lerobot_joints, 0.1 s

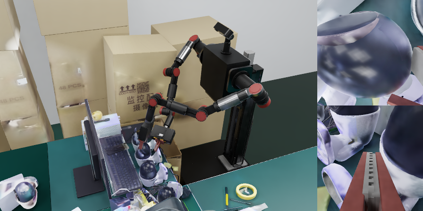R joints -33 118 97 28 -27 -33 -6, 522 165 100, 65 67 -35, 72 -70 0, 0. L joints -143 -112 124 -45 -5 89 -2, 600 148 156, 25 3 -97, -58 -79 -18, 70. Camera 957 1411 1335, -28 -78 -56, -94 34 0
{"right_j1.pos": -33.2, "right_j2.pos": 118.3, "right_j3.pos": 96.8, "right_j4.pos": 28.0, "right_j5.pos": -26.6, "right_j6.pos": -33.2, "right_j7.pos": -6.3, "right_grip.pos": 0, "left_j1.pos": -142.9, "left_j2.pos": -112.1, "left_j3.pos": 124.5, "left_j4.pos": -44.7, "left_j5.pos": -4.5, "left_j6.pos": 89.0, "left_j7.pos": -2.3, "left_grip.pos": 100}

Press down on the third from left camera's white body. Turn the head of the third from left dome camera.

{"right_j1.pos": -32.6, "right_j2.pos": 117.7, "right_j3.pos": 99.4, "right_j4.pos": 28.7, "right_j5.pos": -28.9, "right_j6.pos": -31.4, "right_j7.pos": -7.4, "right_grip.pos": 0, "left_j1.pos": -141.7, "left_j2.pos": -109.4, "left_j3.pos": 125.6, "left_j4.pos": -48.6, "left_j5.pos": -8.8, "left_j6.pos": 89.7, "left_j7.pos": 12.9, "left_grip.pos": 100}
